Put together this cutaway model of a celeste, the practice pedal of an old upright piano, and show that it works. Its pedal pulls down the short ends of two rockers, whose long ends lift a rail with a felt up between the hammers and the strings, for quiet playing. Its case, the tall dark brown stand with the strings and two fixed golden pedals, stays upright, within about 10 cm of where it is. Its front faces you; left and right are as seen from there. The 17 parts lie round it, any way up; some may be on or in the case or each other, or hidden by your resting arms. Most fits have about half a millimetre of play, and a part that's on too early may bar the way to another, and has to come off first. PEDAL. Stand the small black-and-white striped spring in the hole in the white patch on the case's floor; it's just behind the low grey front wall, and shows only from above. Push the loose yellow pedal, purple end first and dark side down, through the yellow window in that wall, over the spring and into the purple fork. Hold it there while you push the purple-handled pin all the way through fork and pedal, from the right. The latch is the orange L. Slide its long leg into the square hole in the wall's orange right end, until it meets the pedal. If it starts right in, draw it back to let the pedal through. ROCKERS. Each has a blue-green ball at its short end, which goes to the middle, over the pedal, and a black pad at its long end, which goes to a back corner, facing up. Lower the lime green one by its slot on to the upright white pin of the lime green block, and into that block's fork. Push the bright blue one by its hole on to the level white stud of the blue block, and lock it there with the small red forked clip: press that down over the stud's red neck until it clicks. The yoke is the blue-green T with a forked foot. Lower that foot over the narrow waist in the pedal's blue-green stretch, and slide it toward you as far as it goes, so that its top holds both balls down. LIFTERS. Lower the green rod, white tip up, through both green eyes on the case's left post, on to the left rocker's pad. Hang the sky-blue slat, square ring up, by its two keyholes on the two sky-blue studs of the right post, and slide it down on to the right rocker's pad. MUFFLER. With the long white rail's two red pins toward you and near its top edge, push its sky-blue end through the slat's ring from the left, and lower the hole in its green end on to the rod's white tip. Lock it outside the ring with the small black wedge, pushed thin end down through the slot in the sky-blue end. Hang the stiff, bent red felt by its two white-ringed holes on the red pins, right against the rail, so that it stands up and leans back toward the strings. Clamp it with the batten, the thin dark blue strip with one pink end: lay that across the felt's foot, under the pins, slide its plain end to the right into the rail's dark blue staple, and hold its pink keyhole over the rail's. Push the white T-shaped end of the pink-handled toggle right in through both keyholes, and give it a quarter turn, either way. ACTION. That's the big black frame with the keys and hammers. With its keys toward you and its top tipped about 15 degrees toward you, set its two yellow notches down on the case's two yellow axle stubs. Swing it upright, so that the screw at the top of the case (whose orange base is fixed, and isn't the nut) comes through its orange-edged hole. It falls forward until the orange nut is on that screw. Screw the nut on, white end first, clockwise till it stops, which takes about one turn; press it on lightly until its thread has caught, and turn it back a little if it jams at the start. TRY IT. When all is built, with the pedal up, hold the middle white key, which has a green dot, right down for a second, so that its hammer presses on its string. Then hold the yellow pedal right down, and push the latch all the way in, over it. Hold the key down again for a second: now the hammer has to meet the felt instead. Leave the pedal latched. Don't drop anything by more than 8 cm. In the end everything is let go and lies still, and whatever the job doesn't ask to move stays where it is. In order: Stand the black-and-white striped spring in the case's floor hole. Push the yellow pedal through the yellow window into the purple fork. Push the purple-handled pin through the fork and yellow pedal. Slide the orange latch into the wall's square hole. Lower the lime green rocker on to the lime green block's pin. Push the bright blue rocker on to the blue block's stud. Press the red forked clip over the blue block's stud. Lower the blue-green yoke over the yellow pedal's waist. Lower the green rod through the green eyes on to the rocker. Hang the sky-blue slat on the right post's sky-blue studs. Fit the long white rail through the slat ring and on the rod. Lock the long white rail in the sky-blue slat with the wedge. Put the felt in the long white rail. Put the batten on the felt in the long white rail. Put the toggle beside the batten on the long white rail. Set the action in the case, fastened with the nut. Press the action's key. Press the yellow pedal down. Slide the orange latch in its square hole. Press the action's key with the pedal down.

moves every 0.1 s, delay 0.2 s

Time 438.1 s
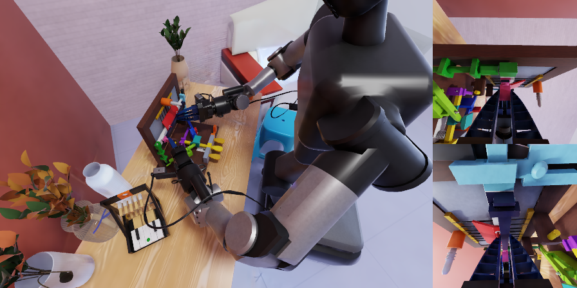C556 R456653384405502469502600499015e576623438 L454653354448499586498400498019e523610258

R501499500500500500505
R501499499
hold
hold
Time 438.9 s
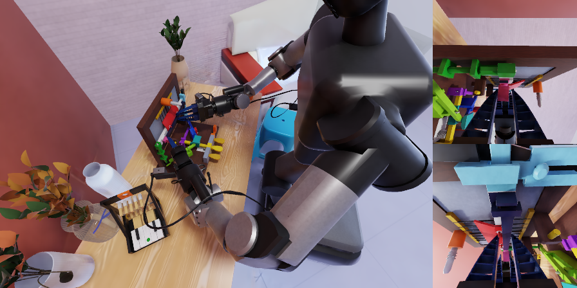C556 R457653385405502469503600499023e577623439 L454653353448499586498400498027e523609257

R507500503 L506502493
R507499504 L505501494
R505500503 L504501495
R504500503 L503501495
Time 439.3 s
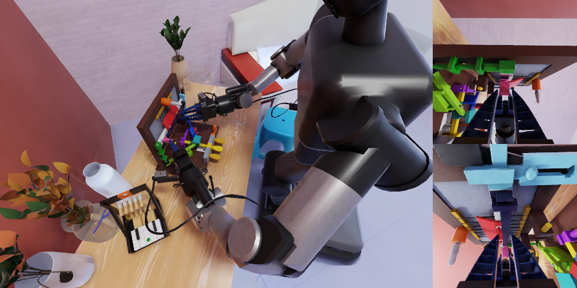C556 R461653385405503469503600499023e580622440 L456653350448500586498400498027e525608255

R505499502 L503501495
R505500502 L504501495
R504500502 L504501496
R504500502 L504501496
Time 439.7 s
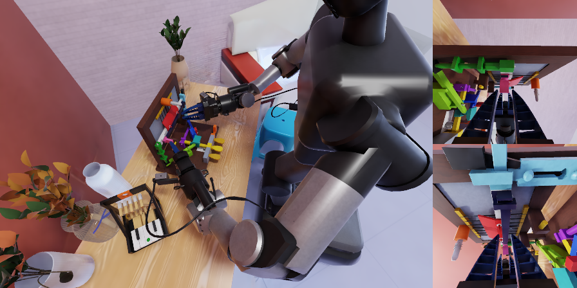C556 R463653386405503469503600499023e582622441 L456653348448500586498400498027e525608253

R505499502 L504501496
R505499502 L504501495
R504500502 L503501495
R504500502 L503501496
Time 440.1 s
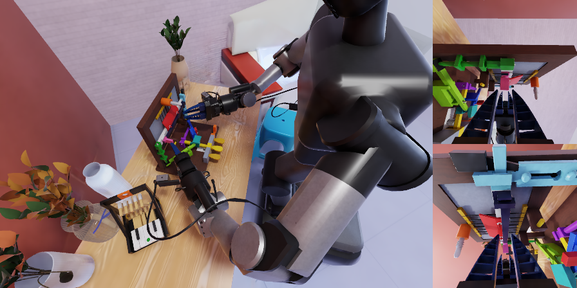C556 R464653387405503469503600499023e583622442 L457653347448500586498400498027e526607252

R504500502 L504501496
R504500501 L504501496
R505500501 L503501496
R503500501 L503501497
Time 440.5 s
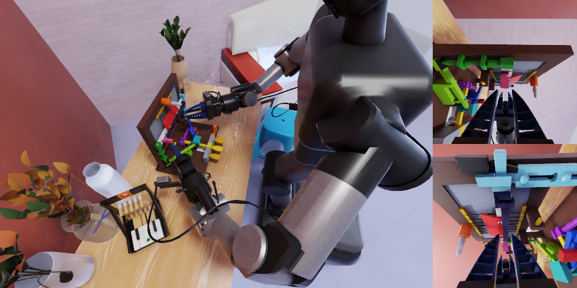C556 R466653388405503469503600499023e584621443 L458653345448500586498400498027e527607251

L502501498
hold
hold
hold
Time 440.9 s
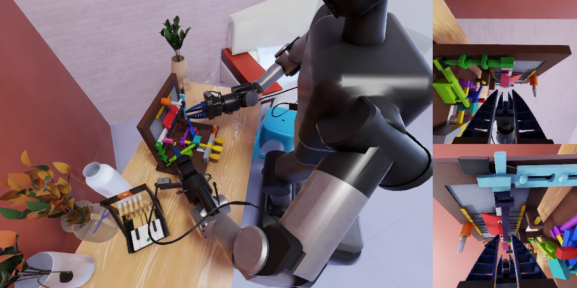C556 R467653388405503469503600499023e585621444 L459653344448500586498400498027e527607250

R500505506500501497500e502499501
R501520525499503491500e507496506
R504537550497506483500e514492512
R511551573495510476500e519487517
R522553586492512473500e523482520
R533548590489512472500e525478521
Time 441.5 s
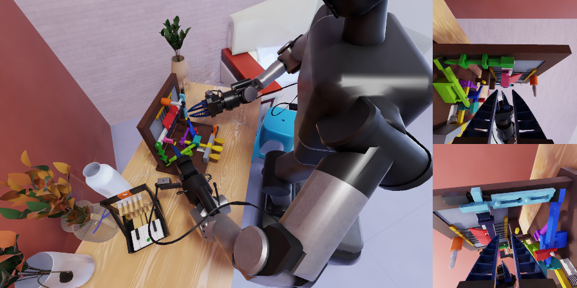C556 R468664401405519474521598494023e589618447 L459653344448500586498400498027e527607250

R541537587486512472500e526474521
R545521579485512475500e524471520
R544505566484511480500e522469519
R538493551484508484500e518471515
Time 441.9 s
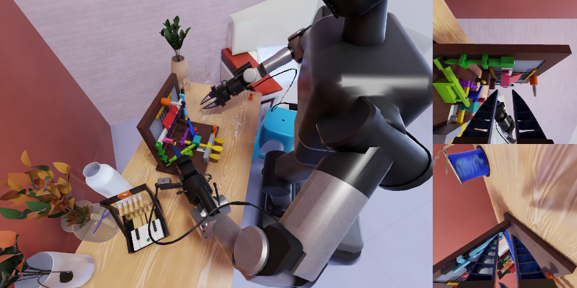C556 R483682434417552482555578471023e598609455 L459653344448500586498400498027e527607250

R531486537486506488500e514475512
R521483527489505493500e511480508
R513489515494503496500e506488505
R505495507e503495502
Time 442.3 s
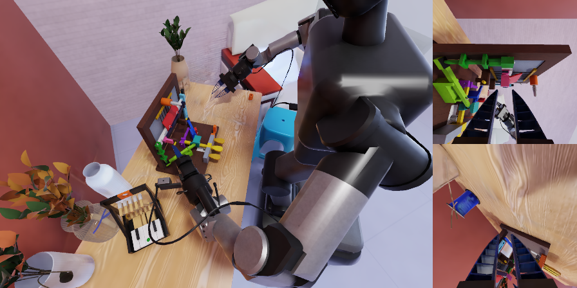C556 R497679453427564477565556449023e605599461 L459653344448500586498400498027e527607250

R501498501
hold
hold
hold
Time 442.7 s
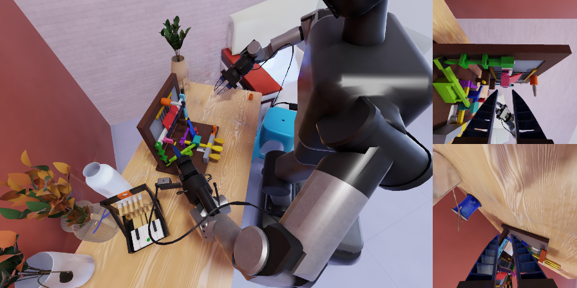C556 R499677455428565476566553446023e607596462 L459653344448500586498400498027e527607250

R513507504498500496500e503498500
R548523516495502486500e510488503
R589536532491506476500e517475506
R616533539488508470500e519467507
R620519537488509470500e517465506
R599503530490509475500e512468504
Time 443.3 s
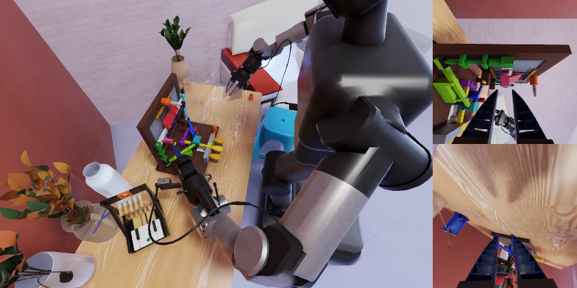C556 R523686462444577471573530438023e611590463 L459653344448500586498400498027e527607250

R563496519494507485500e507478503
R526497510498503494500e503490501
R507500503
hold
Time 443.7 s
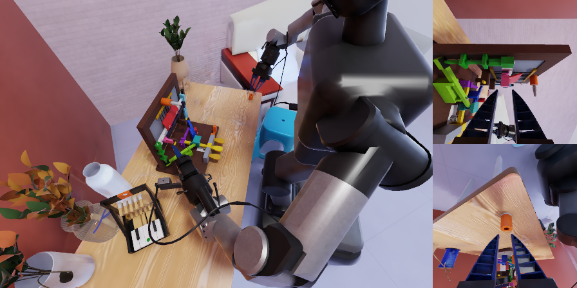C556 R556688471464586465570501429023e615579465 L459653344448500586498400498027e527607250

hold
hold
hold
R498506498501500500520
R497511496501500500520
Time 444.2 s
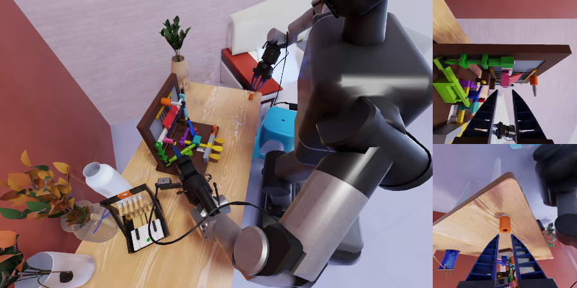C556 R557688472465587465570500429023e615579465 L459653344448500586498400498027e527607250

R495513494500501500512
R494512496
R495511497
R495509497
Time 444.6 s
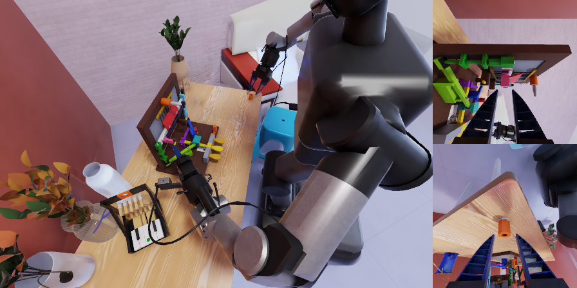C556 R557691471465587465570500429042e615582464 L459653344448500586498400498027e527607250

R496508497
R496508498
R496508498
R496507498
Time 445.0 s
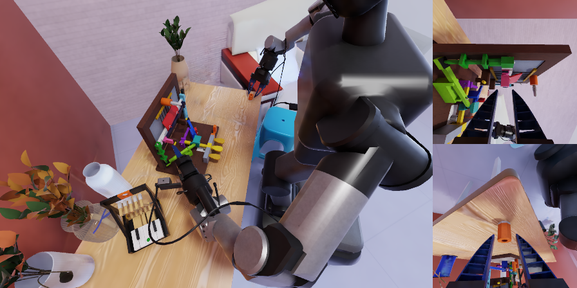C556 R555696469465587465570500428042e614585464 L459653344448500586498400498027e527607250

R497505499
R498502500500500500460
R499500501500500500460
R500500500500500500472
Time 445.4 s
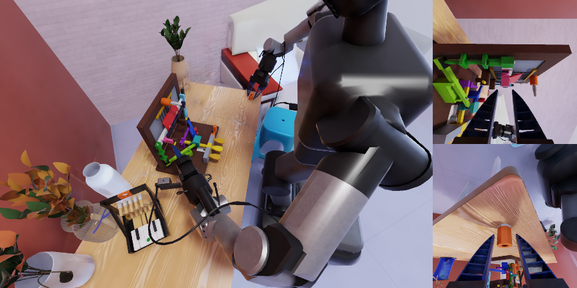C556 R554698468465587465570500428035e613588463 L459653344448500586498400498027e527607250

R500500500500500500474
R500500500500500501474
R500500500500500501474
R500494501
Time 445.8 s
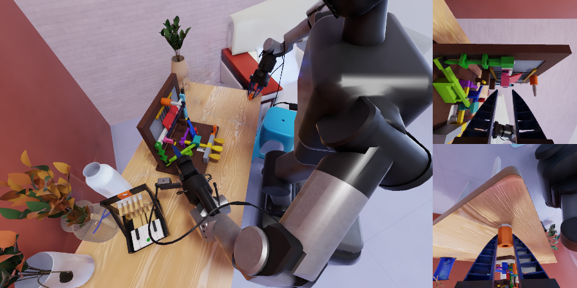C556 R554698468465587465570500428027e613588463 L459653344448500586498400498027e527607250

R500488501
R499485501
R500485500
R500490500
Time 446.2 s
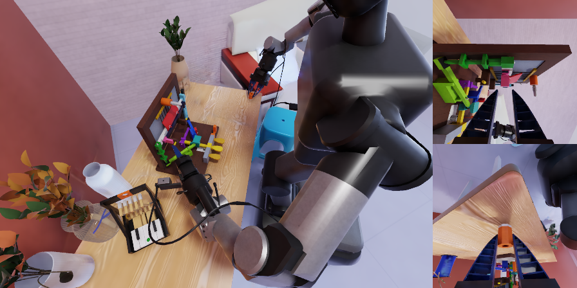C556 R554695468464587465570500428027e613585464 L459653344448500586498400498027e527607250

R500496500
hold
hold
hold
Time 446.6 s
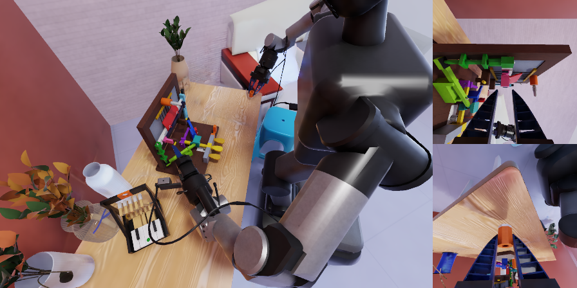C556 R554692468464587465570500428027e614582464 L459653344448500586498400498027e527607250

L501499501e500500500
L502498503499502502500e499499501
L504497505498504504500e497498502
L505495507497506506500e495496502
L507495509495509507500e493495503
L508495510494511508500e492493503
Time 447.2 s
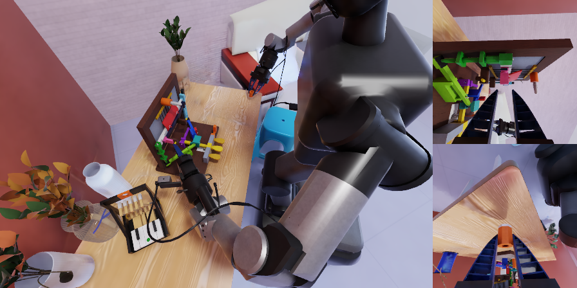C556 R554692468464587465570500428027e614582464 L461653345452500588502400500027e526606251

L509496510493511510500e491492503
L512498509492513511500e490491504
L514501508490514512500e489489504
L513504505488515513500e489488504
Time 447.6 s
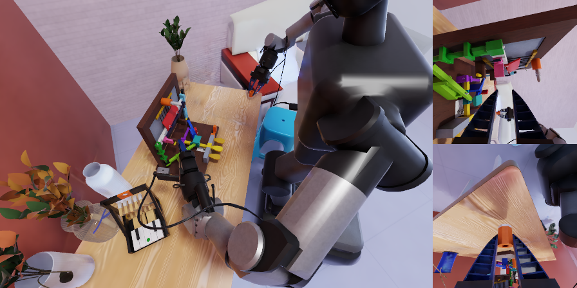C556 R554692468464587465570500428027e614582464 L466652349467503594515401508027e523603252

L513507503487516513500e489487504
L510509498486516513500e489487505
L509513494485516513500e489485505
L506516489483515513500e489485504
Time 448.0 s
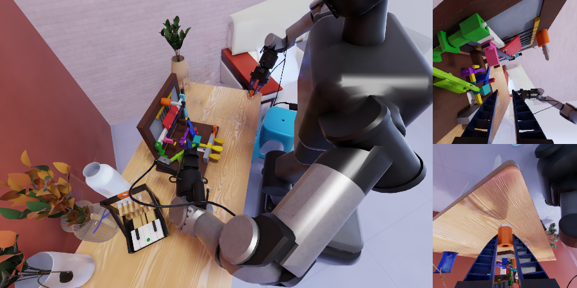C556 R554692468464587465570500428027e614582464 L472655351487516598535408520027e519598253

L503518484482515513500e490484504
L497518478481514514500e490484505
L492519473480514513500e491483505
L487519468480513513500e491484505
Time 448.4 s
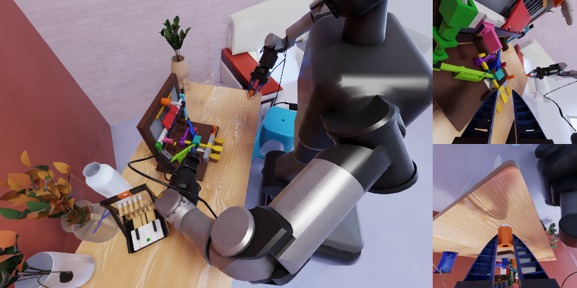C556 R554692468464587465570500428027e614582464 L475662345504540592557423530027e515592255

L482517464479511513500e492483504
L479514461479509513500e494483503
L474509459480508513500e494483503
L472506457480507512500e494484504
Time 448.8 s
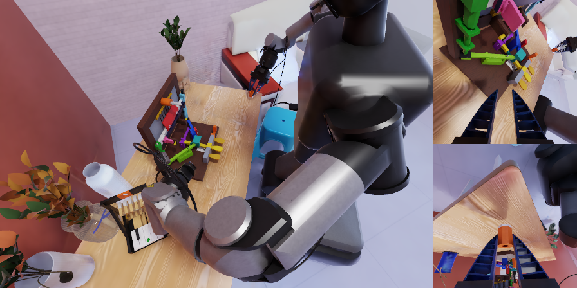C556 R554692468464587465570500428027e614582464 L470671331510567574575446539027e512586256

L470503457480506511500e495485504
L470499458482505511500e496487503
L470495461484503510500e497487502
L471493463485502509500e497488502
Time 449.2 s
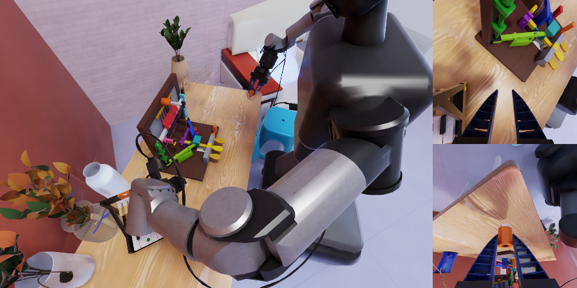C556 R554692468464587465570500428027e614582464 L459674312503586551586472543027e510580258

L473491468486502508500e498490502
L477491472488502507500e498491501
L481491479492501506500e499492501
L486492484494500505500e500494500
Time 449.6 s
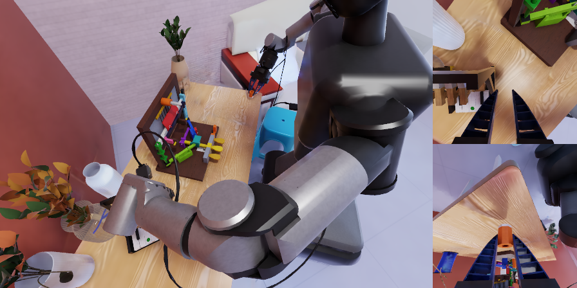C556 R554692468464587465570500428027e614582464 L449672297494595531590492543027e509576258

L491495490496500503500e500496500
L496497499e500498501
L498498502
L500499503
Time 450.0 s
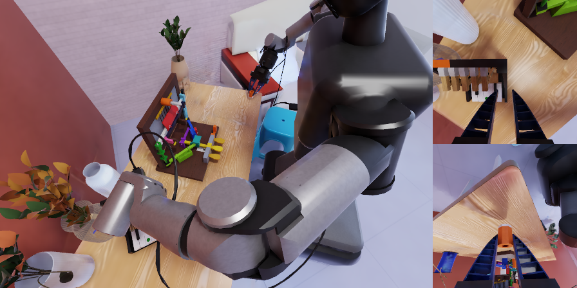C556 R554692468464587465570500428027e614582464 L444670291489597523590500543027e509574258

L499499502
L500500502
L499500502
L500500502
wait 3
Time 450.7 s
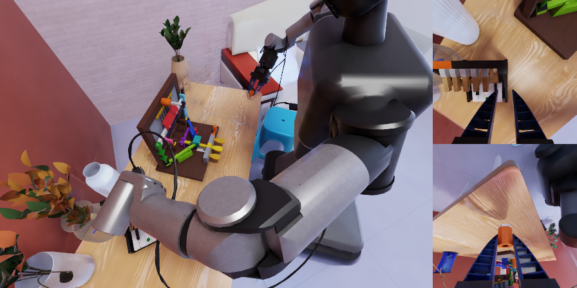C556 R554692468464587465570500428027e614582464 L444670291489597523590500543027e509574259

hold
L499505502500500500494
L498511503501500500494
L500516503
L500516502
L499515503
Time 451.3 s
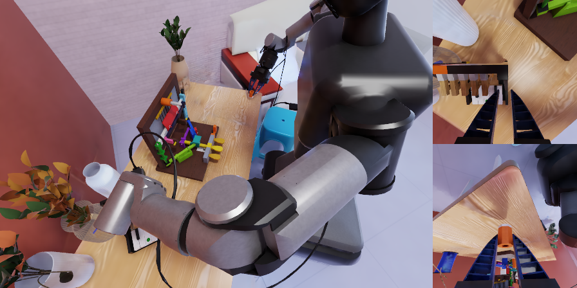C556 R554692468464587465570500428027e614582464 L443672292488596524590500543022e508576260

L499515504
L500511503
L500511503
L498513503
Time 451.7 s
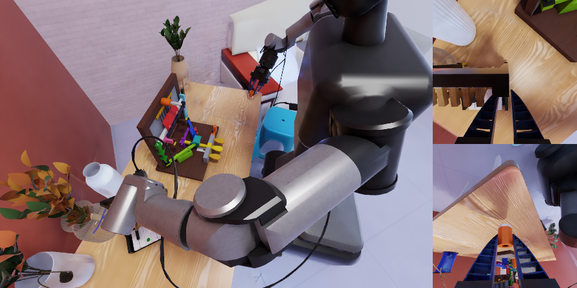C556 R554692468464587465570500428027e614582464 L443678293489596524590500543022e507580262

L500511503
L500511503
L498512503
L500509503500500499478
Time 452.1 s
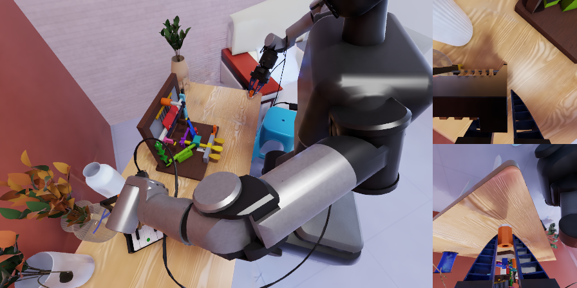C556 R554692468464587465570500428027e614582464 L443682294489596524590500543022e507583265

L501504501500500499478
L500501500500500500490
L501501500500500500490
L501501500500500500490
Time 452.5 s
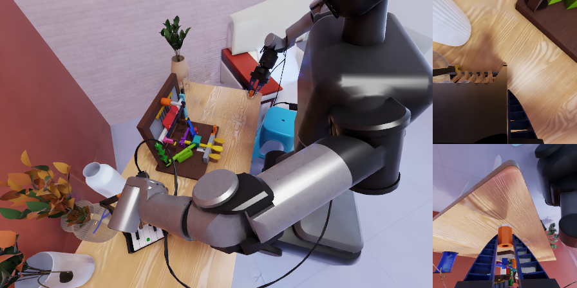C556 R554692468464587465570500428027e614582464 L442684295489597524590500543010e506585267

L503496501
L506490502
L506486502
L503484501
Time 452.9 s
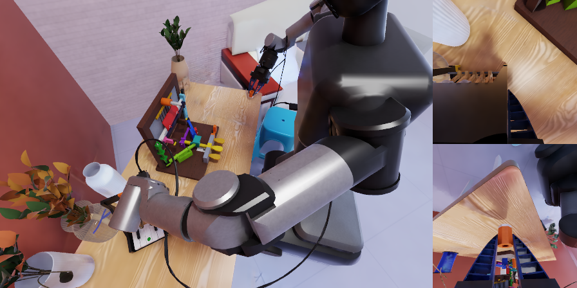C556 R554692468464587465570500428027e614582464 L444684295490597524590499543010e506584266

L501490501
L503491501
L506490502
L507488502
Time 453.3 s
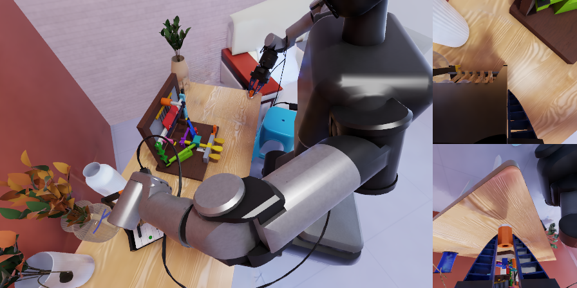C556 R554692468464587465570500428027e614582464 L446679296490597524590499543010e507579262

L507487503
L507487503
L506489503
L502493501
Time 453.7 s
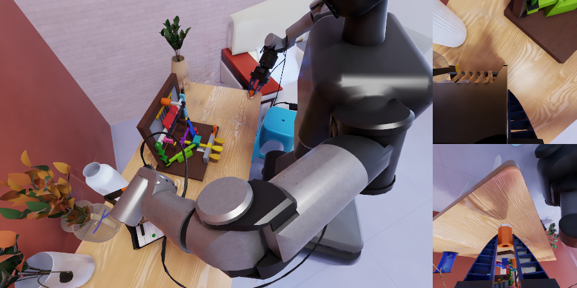C556 R554692468464587465570500428027e614582464 L450676297490597524590499543010e509575259

L499497500
L498498499
L498498500
L498498500
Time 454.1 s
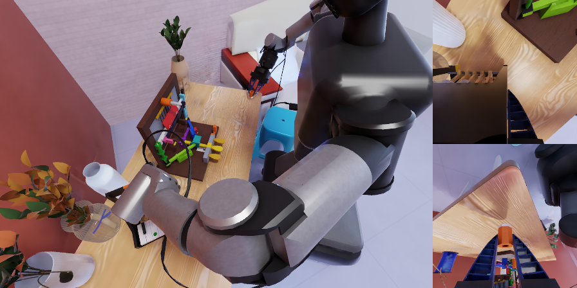C556 R554692468464587465570500428027e614582464 L451674298490597524591499543010e509573257

L497498500
L498499499
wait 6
L504497504503500501490
L509494507506499502490
L513495508507498501490
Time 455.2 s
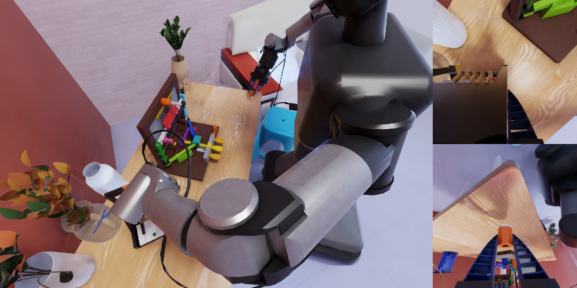C556 R554692468464587465570500428027e614582464 L451673298489596524591500542010e510572257

L514496508506498500490
L514495509506498501490
L512496508506499501490
L512497506506499501490
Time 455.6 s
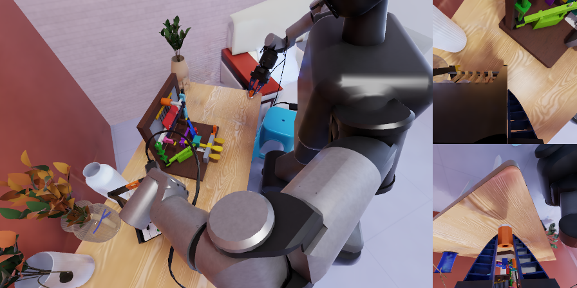C556 R554692468464587465570500428027e614582464 L455670301485593533589499545010e513570251

L512496508506498501490
L514495509506498501490
L514495509506499501490
L513495507506499501490
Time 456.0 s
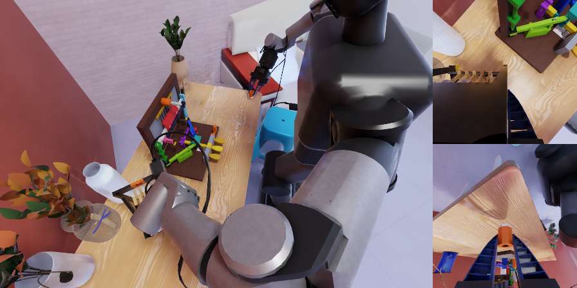C556 R554692468464587465570500428027e614582464 L459668304482590540589497546010e517569247

L512496507506498501490
L512496508506498501490
L513496509506498501490
L513495509506498501490
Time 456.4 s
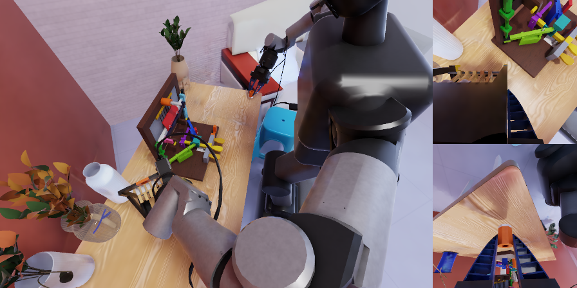C556 R554692468464587465570500428027e614582464 L463666307479586547588495548010e521567243

L514495509506498501490
L514495509506498501490
L513496508506499500490
L513497508506498500490
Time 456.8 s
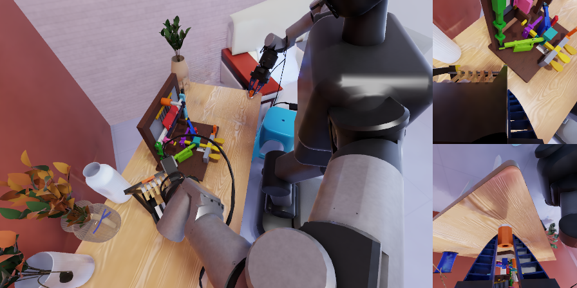C556 R554692468464587465570500428027e614582464 L467663311475580554586493550010e524566240

L512495509506497501490
L514496509506498501490
L514497508505498500490
L513496510505498500490
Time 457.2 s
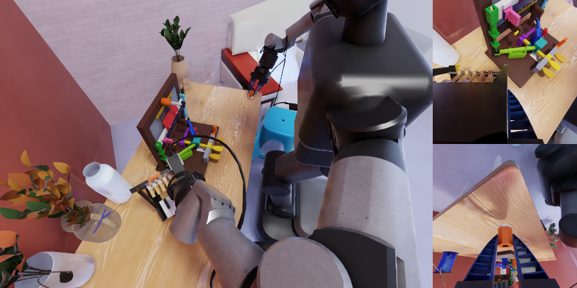C556 R554692468464587465570500428027e614582464 L471661315472575560585491552010e527565238

L513495510506498501490
L510497507504499501490
L510498506504498500490
L510495509505498500490
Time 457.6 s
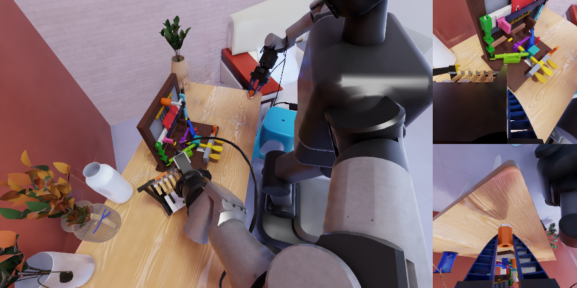C556 R554692468464587465570500428027e614582464 L475659318468570564584488554010e529565236

L512495511505498500490
L512496510504497500490
L512495511504497500490e497494503
L512494512505498501490
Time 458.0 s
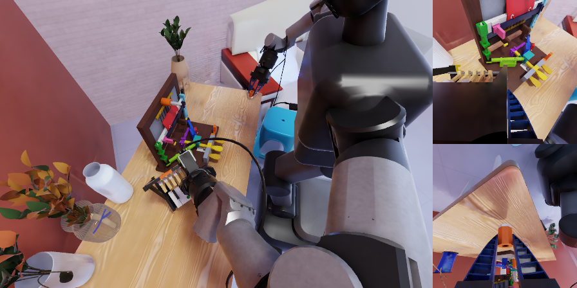C556 R554692468464587465570500428027e614582464 L478657321465565568582486556010e530564236

L512496511505498500490
L510497510504497499490
L510496512503496499490
L511495515504497499490
